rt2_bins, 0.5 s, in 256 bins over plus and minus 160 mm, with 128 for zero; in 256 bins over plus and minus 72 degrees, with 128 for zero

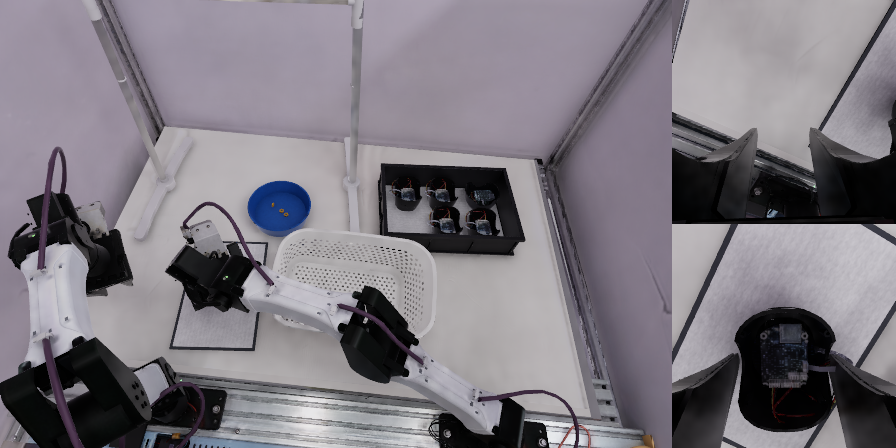R 244 262 57, 57 36 -74, 55 -84 1, 67. L 187 440 141, 35 19 -92, 47 -88 0, 42. Camera -128 1 874, 56 3 -83, 9 -100 3

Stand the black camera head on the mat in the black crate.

0 156 58 188 131 126 118 93 128 128 128 128 128 128 133
